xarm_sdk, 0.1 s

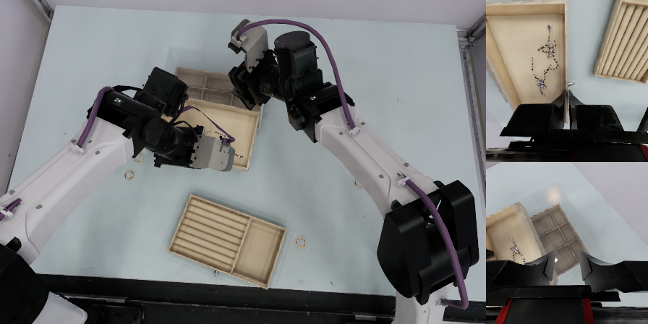R 510 26 123, 51 70 -50, 82 -58 2, 50. L 344 133 90, 3 -39 -92, -99 14 -9, 4. Camera 147 1 753, 28 2 -96, 6 -100 0
right.set_servo_cartesian([510.4, 26.4, 123.4, 177.5, -60.1, 56.8])
right.set_gripper_position(488)
left.set_servo_cartesian([344.3, 132.6, 90.0, -174.6, -22.5, -100.1])
left.set_gripper_position(38)

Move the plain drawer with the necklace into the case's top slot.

right.set_servo_cartesian([501.9, 18.8, 95.6, 180.4, -55.7, 53.9])
right.set_gripper_position(487)
left.set_servo_cartesian([342.4, 127.4, 91.9, -175.4, -24.1, -97.3])
left.set_gripper_position(0)
